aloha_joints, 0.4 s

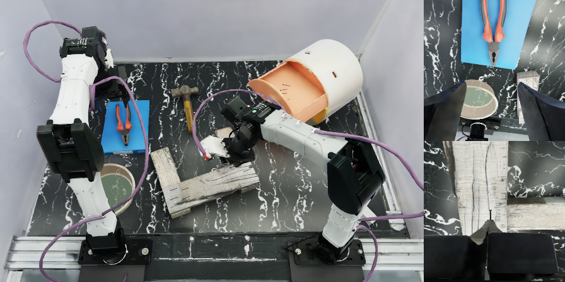R joints 42 103 80 -58 -22 -64, 239 -38 102, -14 38 -91, 95 32 -1, 0. L joints 4 114 116 -77 -3 -8, 399 336 187, 27 7 -96, 24 -97 -1, 72. Camera -172 33 944, 50 0 -86, 1 -100 0
[0.065, 1.992, 2.024, -1.338, -0.056, -0.140, 0.78, 0.741, 1.794, 1.399, -1.018, -0.392, -1.113, 0.00]

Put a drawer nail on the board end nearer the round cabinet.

[0.065, 1.992, 2.024, -1.338, -0.056, -0.140, 0.78, 0.714, 1.817, 1.289, -0.913, -0.416, -1.185, 0.00]
